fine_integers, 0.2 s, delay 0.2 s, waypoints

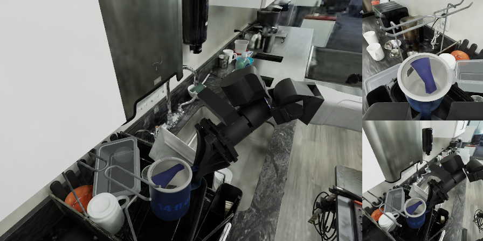R 533 231 413, 51 72 -47, 81 -59 -4, 11. Camera 420 497 784, 40 -68 -61, -87 -49 -2
53335,23140,41322,-21003,-10346,-12273,1148

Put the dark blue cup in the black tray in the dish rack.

54445,24634,40299,-20581,-10346,-12802,0
